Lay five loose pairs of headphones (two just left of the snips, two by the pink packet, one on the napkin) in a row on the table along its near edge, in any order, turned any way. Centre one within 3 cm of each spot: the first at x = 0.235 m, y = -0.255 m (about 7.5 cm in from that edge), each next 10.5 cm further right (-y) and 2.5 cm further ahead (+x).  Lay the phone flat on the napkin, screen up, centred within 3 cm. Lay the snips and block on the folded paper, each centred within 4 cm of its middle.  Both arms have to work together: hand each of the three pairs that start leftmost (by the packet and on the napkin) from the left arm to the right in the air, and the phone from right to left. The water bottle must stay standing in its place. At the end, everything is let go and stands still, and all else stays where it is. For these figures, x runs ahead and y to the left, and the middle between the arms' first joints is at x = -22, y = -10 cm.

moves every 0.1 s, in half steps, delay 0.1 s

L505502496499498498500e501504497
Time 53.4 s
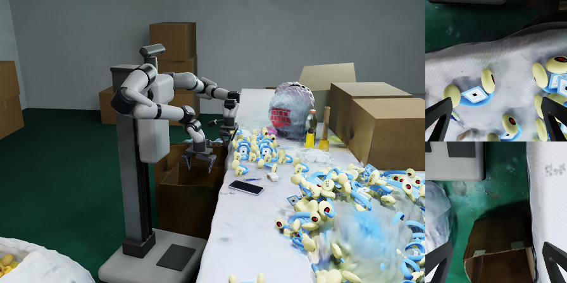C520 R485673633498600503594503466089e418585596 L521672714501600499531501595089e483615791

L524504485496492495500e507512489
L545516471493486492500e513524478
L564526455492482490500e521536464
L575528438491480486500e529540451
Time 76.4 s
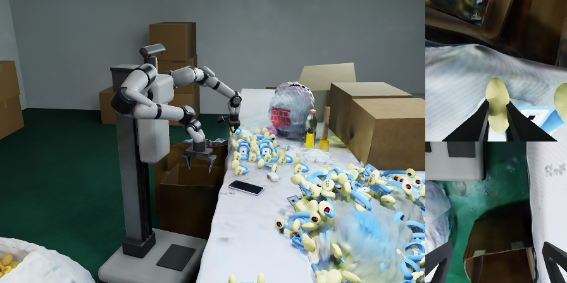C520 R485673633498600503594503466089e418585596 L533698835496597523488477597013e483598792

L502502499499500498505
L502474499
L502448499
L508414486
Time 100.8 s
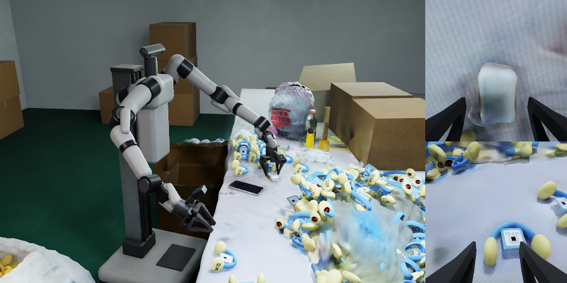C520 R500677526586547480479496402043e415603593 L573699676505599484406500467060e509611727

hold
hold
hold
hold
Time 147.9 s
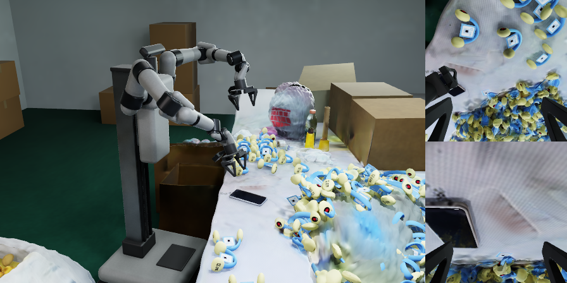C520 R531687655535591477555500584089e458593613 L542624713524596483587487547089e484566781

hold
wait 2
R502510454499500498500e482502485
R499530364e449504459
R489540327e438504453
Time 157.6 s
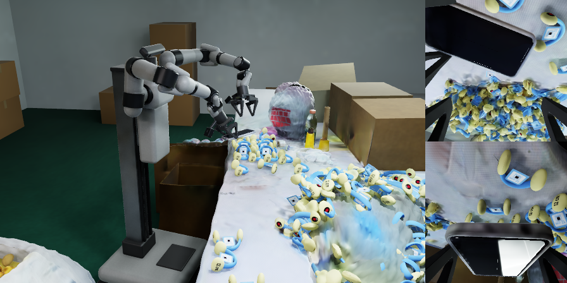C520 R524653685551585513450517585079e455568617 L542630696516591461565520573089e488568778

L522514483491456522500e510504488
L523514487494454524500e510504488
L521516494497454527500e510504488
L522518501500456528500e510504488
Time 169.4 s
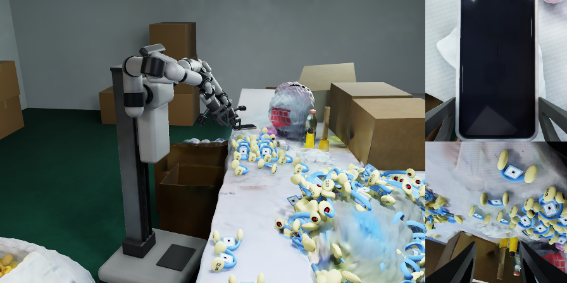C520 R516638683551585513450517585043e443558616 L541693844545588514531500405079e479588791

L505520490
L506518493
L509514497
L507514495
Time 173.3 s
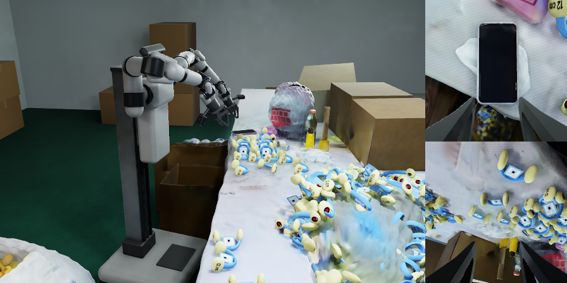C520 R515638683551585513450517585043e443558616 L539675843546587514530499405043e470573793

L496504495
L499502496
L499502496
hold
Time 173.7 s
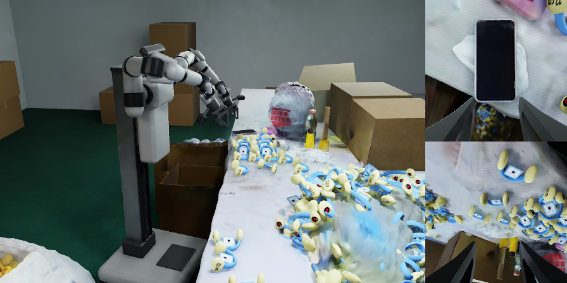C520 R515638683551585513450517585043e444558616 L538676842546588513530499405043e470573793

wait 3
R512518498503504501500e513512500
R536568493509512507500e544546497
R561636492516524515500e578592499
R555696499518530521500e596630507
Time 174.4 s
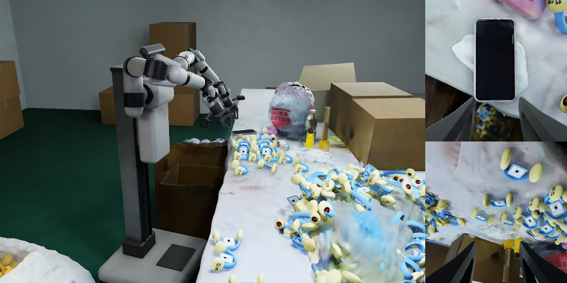C520 R521645681550586513455513589043e448564616 L538676842546588513530499405043e470573793

R534710517516526520500e588644519
R514684527511520517500e567630524
R502620529508512510500e540590521
R499552520503504503500e517540511
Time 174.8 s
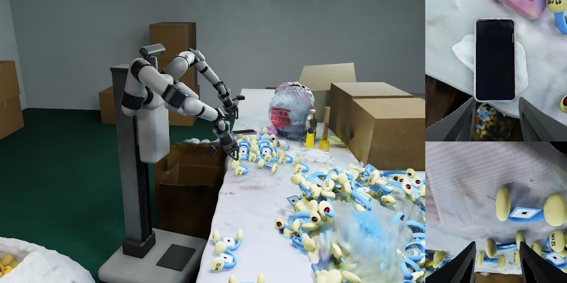C520 R528682682540591513471499596043e463587618 L538676842546588513530499405043e470573793

R503510508
R508498499
R509498497
R508498497
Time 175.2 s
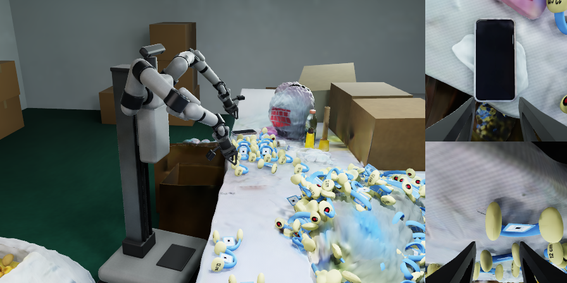C520 R526686684539591515471497596043e464591619 L538676842546588513530499405043e470573793

R508500497
R506498500
hold
hold
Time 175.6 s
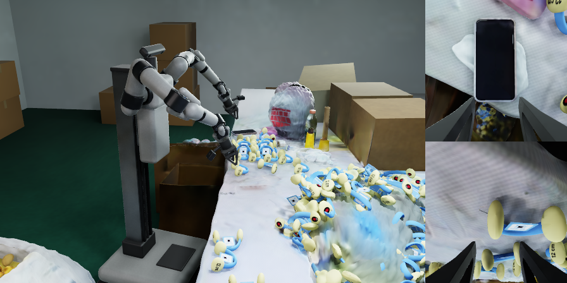C520 R527686684539591514472498596043e464592619 L538676842546588513530499405043e470573793

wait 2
R506518500502502499500
R511538500504502500500
R508548504
R500544513506500504500
R497524514
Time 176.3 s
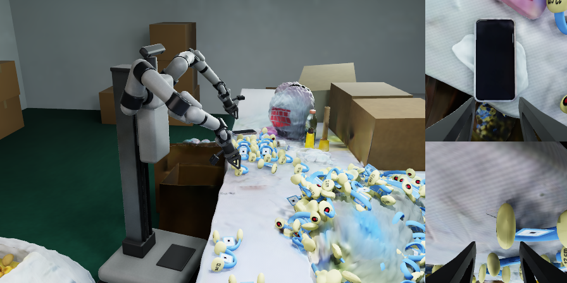C520 R531692682541590513474498597043e466595621 L538676842546588513530499405043e470573793

R496522512
R501522508
R499522509
R495518510
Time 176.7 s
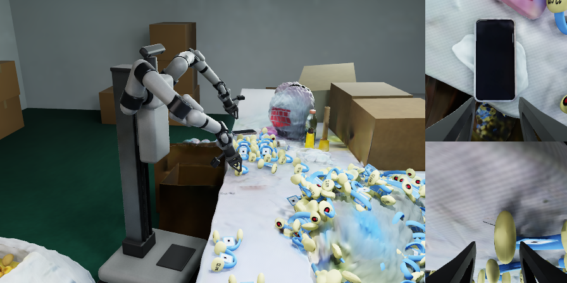C520 R532695683541590513474498597043e467599622 L538676842546588513530499405043e470573793

R497516510
R497516510
R496514508
R497514510
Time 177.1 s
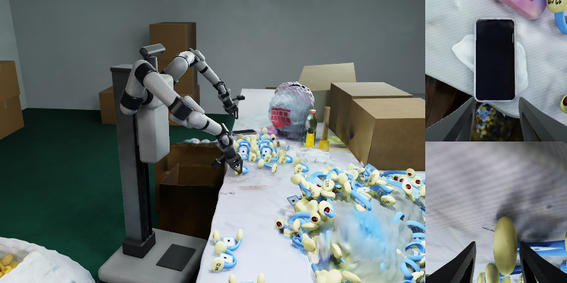C520 R533698684541590513474498597043e468600623 L538676842546588513530499405043e470573793

R496510508
R495508508503500501492
R495508508503498501492
R494508507
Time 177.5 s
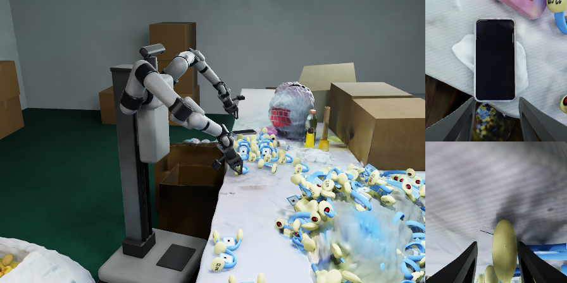C520 R534699684541590513474498597037e468601624 L538676842546588513530499405043e470573793

R493506505
R491504505
R491504505
R493504505
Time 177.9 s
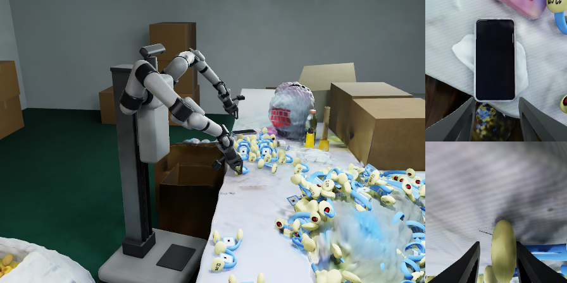C520 R534699684541590514474497596035e468602624 L538676842546588513530499405043e470573793

R494504502
hold
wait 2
R500500500500500500495
R500500500500500500495
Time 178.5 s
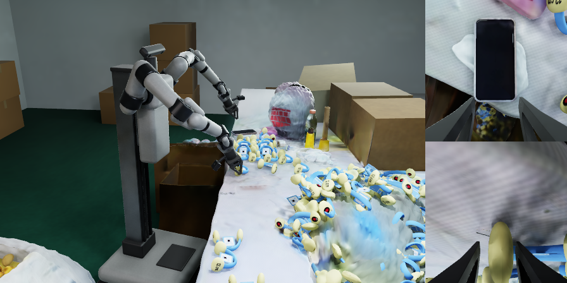C520 R533700685541590515473496596034e468602624 L538676842546588513530499405043e470573793

R500500500500500500490
R500500500500500500490
R500500500500500500490
R500500500500500500490
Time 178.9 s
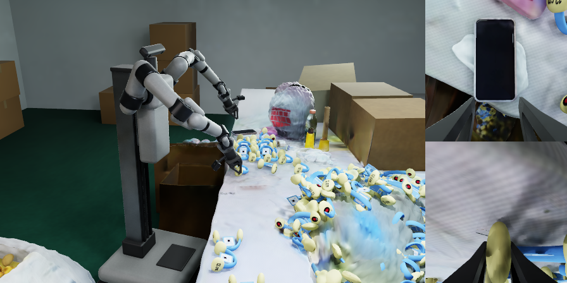C520 R533700685541590515473496596020e468602624 L538676842546588513530499405043e470573793

R500500500500500500491
R500500500500500500493
R500500500500500500493
R500500500500500500495
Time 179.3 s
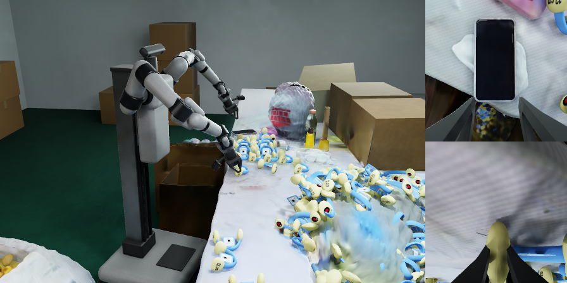C520 R533700685541590515473496596013e468602624 L538676842546588513530499405043e470573793

R500500500500500500495
R499478498500500500505
R499458498
R498434484
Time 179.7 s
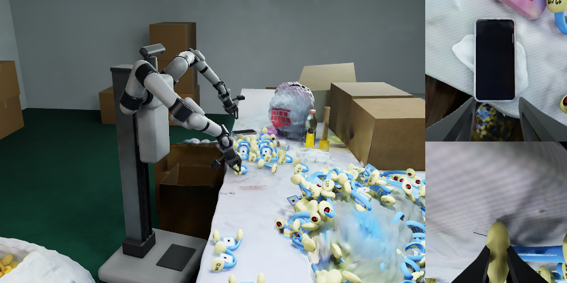C520 R532698686540590516473495596013e468601623 L538676842546588513530499405043e470573793

R504418460
R503430452496504500500
R502446459
R500472477
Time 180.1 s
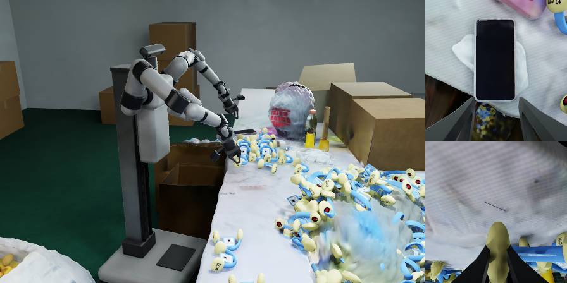C520 R532685682540590516473495596013e465592619 L538676842546588513530499405043e470573793

R501488491
R503496497
R501496497
R501496497
R501496497
R501496497
R502496499
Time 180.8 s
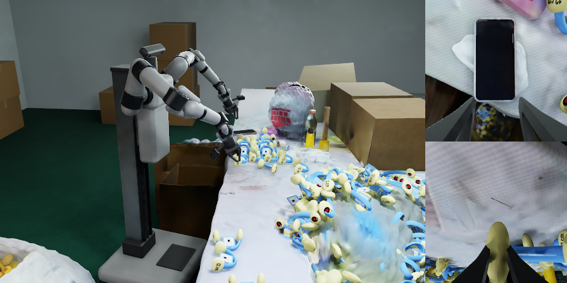C520 R531683680540590516473495596013e463589618 L538676842546588513530499405043e470573793

hold
hold
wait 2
R508502480502510499500e493502494
R525506424504538500500e478504474
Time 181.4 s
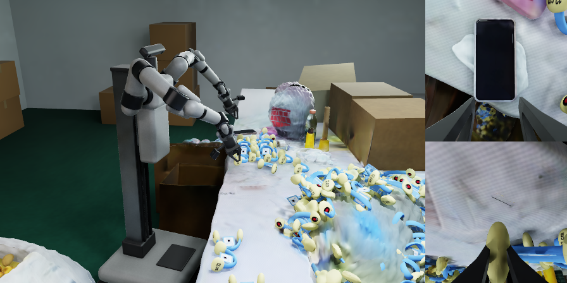C520 R532683679540590515474495596013e463589617 L538676842546588513530499405043e470573793

R540514342508574499500e453510453
R534528257509606501500e430514438
R493544187505628507500e413514432
R477536293500580506500e442510460
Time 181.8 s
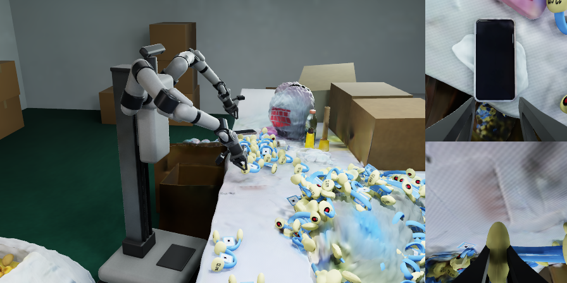C520 R538684646543590497529489595013e454590610 L538676842546588513530499405043e470573793

R440532287498582507500e440504465
R398532254500606511500e427504463
R413526300495578510500e443502472
R386524308492572512500e445498478
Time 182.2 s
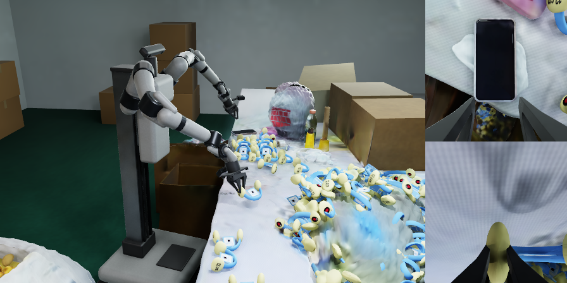C520 R526688598528592472582493557013e441590602 L538676842546588513530499405043e470573793

R385518357499570509500e451498482
R394514375497558510500e458498486
R437508427494528507500e478498493
R486506486498506501500
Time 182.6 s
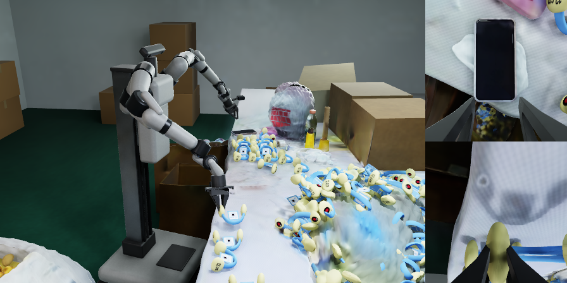C520 R506690570508592461598500520013e432589598 L538676842546588513530499405043e470573793

R507508512
R503508508
R500508504
R502506506
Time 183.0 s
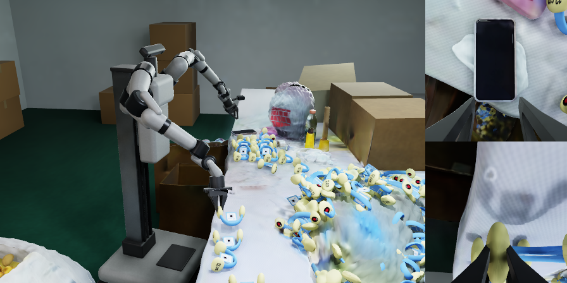C520 R506690570507592461598500519013e431589598 L538676842546588513530499405043e470573793

R500506504
hold
hold
hold
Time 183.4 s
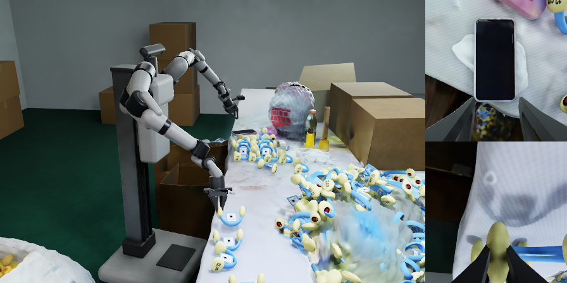C520 R506691570507592461598500518013e432590598 L538676842546588513530499405043e470573793

hold
R502514499
R501528497
R501536497498500501500
R500532494
R503518497
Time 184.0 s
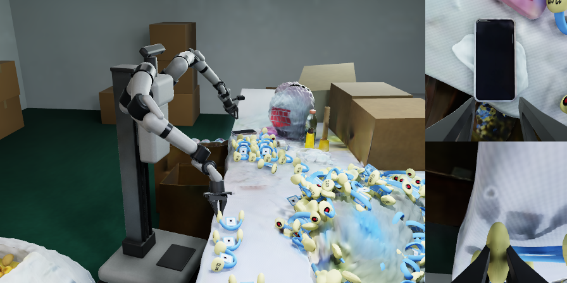C520 R505697571506592461598501519013e433592598 L538676842546588513530499405043e470573793

R503508497
R504500492497500499531
R504498492497500499531
R502498493499500498520
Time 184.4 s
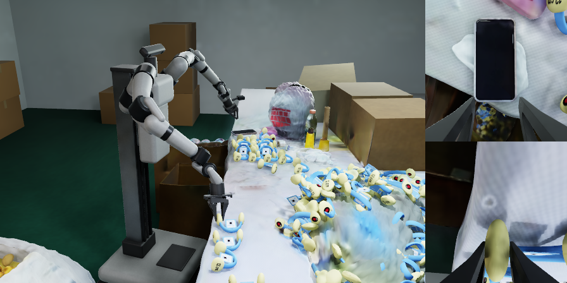C520 R506698571506592461598501519032e434594598 L538676842546588513530499405043e470573793

R502498493
R500498494
R499500496
hold
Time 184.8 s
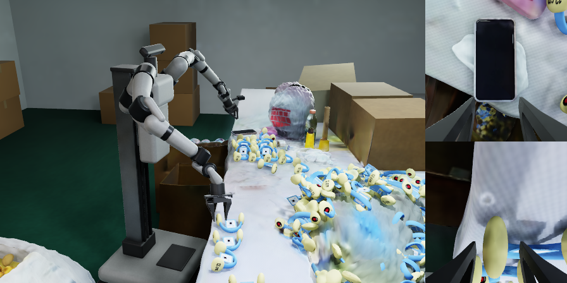C520 R506698571507592461598500519043e434594598 L538676842546588513530499405043e470573793

R499476503
R498452505
R499420509
R500398504
R498410501
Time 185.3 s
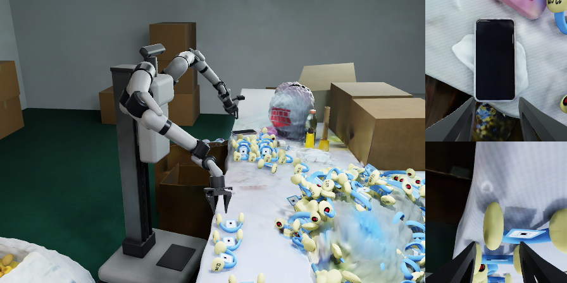C520 R506689573508592461598500519043e431588598 L538676842546588513530499405043e470573793

R494432502
R491468503
R491492503
R492502503
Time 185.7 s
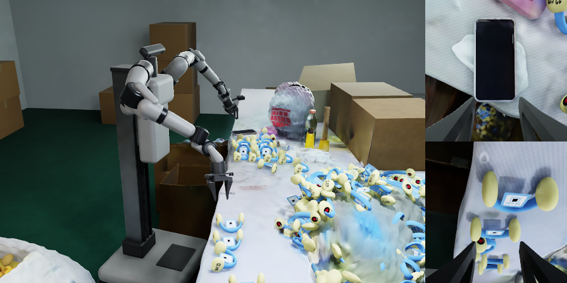C520 R507677573509591460598498519043e427581598 L538676842546588513530499405043e470573793

R492502503
R492502503
R494500502
hold
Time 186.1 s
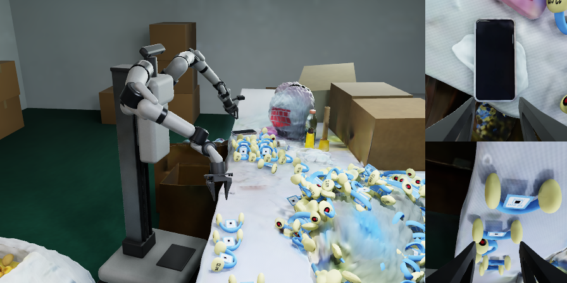C520 R506677573508591460598499519043e427581598 L538676842546588513530499405043e470573793

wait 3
L503500501e500500500
L509500501504506499500e503502501
L522496501508512497500e506504500
L529498498509518497500e508508499
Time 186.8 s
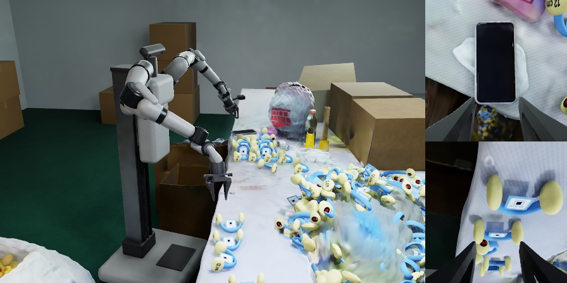C520 R506677573508592461598500519043e427581598 L539675843547587514528501404043e470573793

L543496495511524496500e513510500
L556496490513530495500e517516500
L556498490515534494500e517518500
L553502489518538496500e518520502
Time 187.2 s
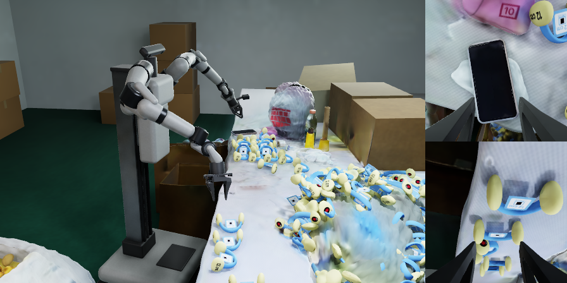C520 R506677573508592461598500519043e427581598 L548673841552585513510509401043e472575793

L555502486519542495500e520522501
L556504479519544495500e520526501
L555510475520546497500e520528501
L553508476522548496500e518530502
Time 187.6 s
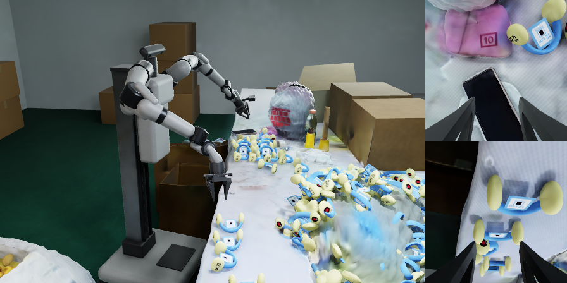C520 R506677573508592461598500519043e427581598 L560673837558581507480523405043e475579793

L542514474522548501500e516530503
L532520471520550503500e516532503
L530522465520550503500e513532501
L520528469521548505500e513532501
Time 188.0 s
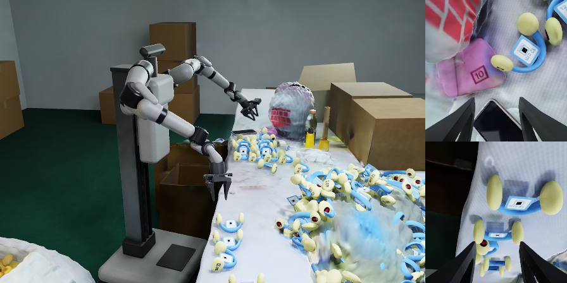C520 R506677573508592461598500519043e427581598 L570673830560580498448537423043e479584793

L512530474522546507500e511532502
L505532479522544507500e508532504
L498534484520540508500e506532504
L488538485519538512500e505530502
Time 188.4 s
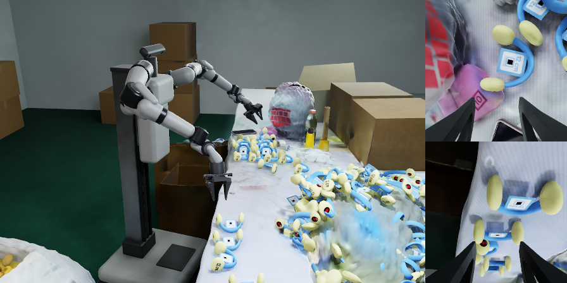C520 R506677573508592461598500519043e427581598 L574677823556582491425545452043e481590794

L483538489518536513500e505528502
L488534490514532510500e503526501
L485530501516526509500e501524502
L479528508514520510500e501520502
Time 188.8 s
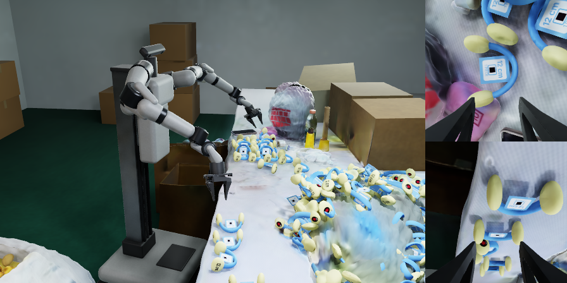C520 R506677573508592461598500519043e427581598 L573683819547587488413544479043e481594794

L482524504512518508500e501516502
L489518504509514507500e501514502
L493512505504506505500e500510500
L491510505e500506500
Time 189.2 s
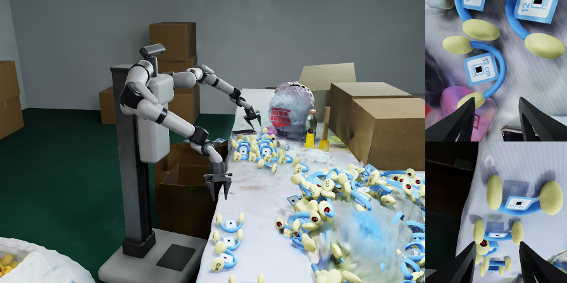C520 R506677573508592461598500519043e427581598 L570686820542590489409541492043e481596794

L494506507
L495504508
L495504508
L495504508
L496504508
L498502505
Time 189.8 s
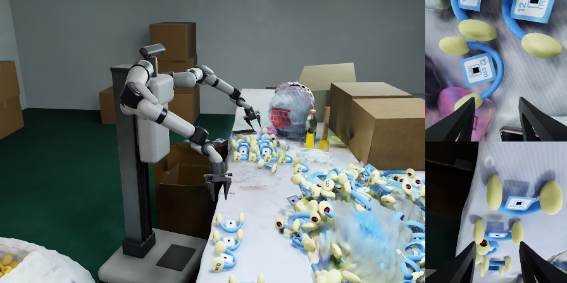C520 R506677573508592461598500519043e427581598 L570687820541591489409541493043e481597794

hold
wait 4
L501504497507504502500
L502506495513506506500
L510506488521510509500
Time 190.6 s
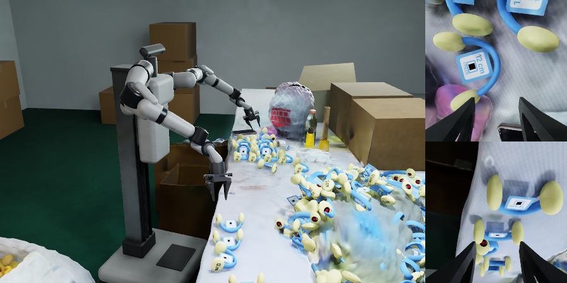C520 R506677573508592461598500519043e427581598 L569688822539592493408539495043e481597794

L515508471524516512500
L523502464525516510500
L523500470525516510500
L523508475521514509500
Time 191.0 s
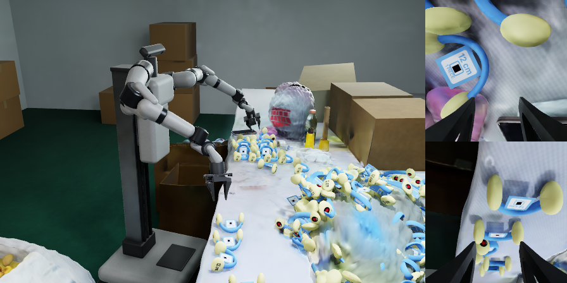C520 R506677573508592461598500519043e427581598 L568691822529595508404528509043e482598794

L523514475517512506500
L520522478510508503500
L520524480
L519522489
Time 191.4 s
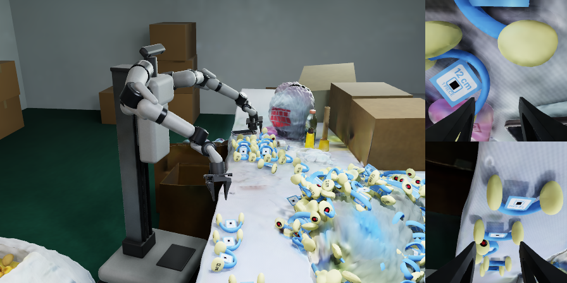C520 R506677573508592461598500519043e427581598 L571695819525595517404522519043e483603793

L508522504
L509514501
L510510498
L511508500
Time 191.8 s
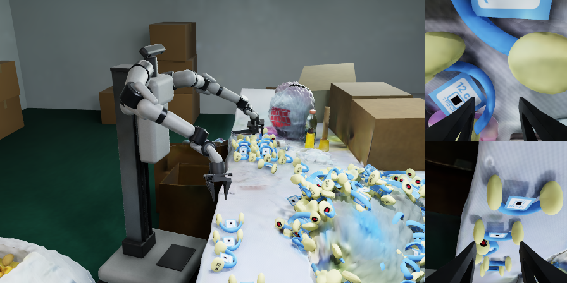C520 R506677573508592461598500519043e427581598 L573699819525595516404522519043e485609791

L508506499
L510504498
L511502500
L511498500
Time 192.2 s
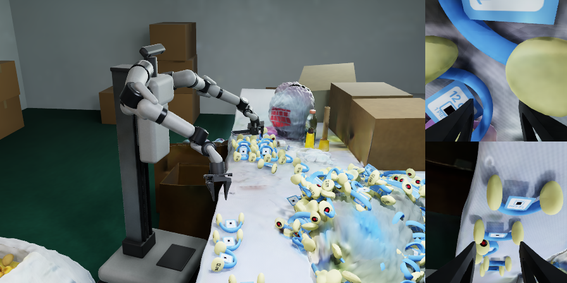C520 R506677573508592461598500519043e427581598 L573702819525596516404521519043e485612790

L509496497499500498485
L510494498499500498485
L508494499499500498492
L508492499
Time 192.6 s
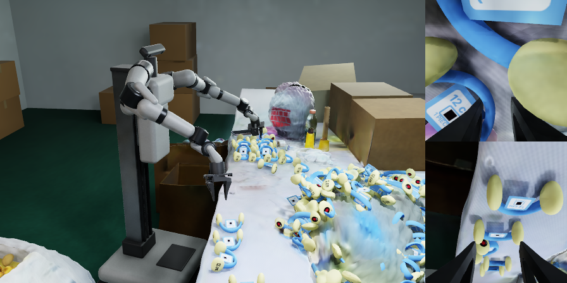C520 R506677573508592461598500519043e427581598 L573703819524596516404521519027e486613789

L508492499
L508492499
L508492499
L506492500
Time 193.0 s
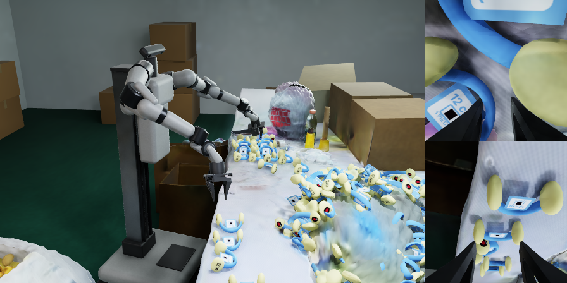C520 R506677573508592461598500519043e427581598 L574703819525596516404522519027e486613789

L504496499
hold
hold
L502498499500500500495
L502498499500500500495
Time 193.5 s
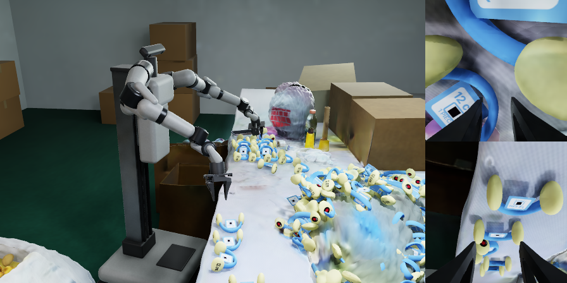C520 R506677573508592461598500519043e427581598 L574702819525595516404522519027e486613789

L500498500500500500494
L500500500500500500494
L500502500500500500494
L500502500500500500494
